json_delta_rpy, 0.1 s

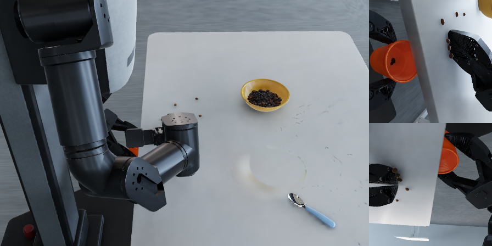R 163 130 10, -11 83 -54, -8 54 84, 0. L 74 106 -79, 79 -28 -55, -33 -94 0, 61. Camera 198 -942 943, 1 76 -66, 100 -1 0

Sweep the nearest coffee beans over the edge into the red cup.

{"right": {"position": {"x": -6.2, "y": 0.1, "z": 0.0}}, "left": {"position": {"x": -0.4, "y": 0.0, "z": -0.1}, "grip": 0.23}}
